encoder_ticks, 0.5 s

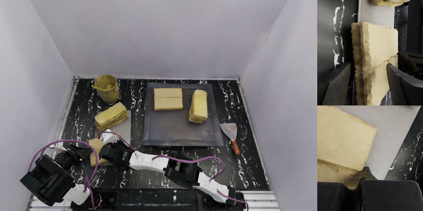R joints 73 140 107 -17 42 12, 276 206 27, 79 25 -56, 52 -77 38, 0. L joints 57 90 24 -10 69 9, 228 369 37, 83 -43 -34, 9 -50 86, 56. Camera -82 31 985, 53 -2 -85, 0 -100 3
2876,3643,3267,1855,2531,2181,0,2697,3074,2326,1930,2830,2153,56

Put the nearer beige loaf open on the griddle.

2889,3659,3291,1838,2520,2193,0,2696,3071,2325,1928,2814,2144,57
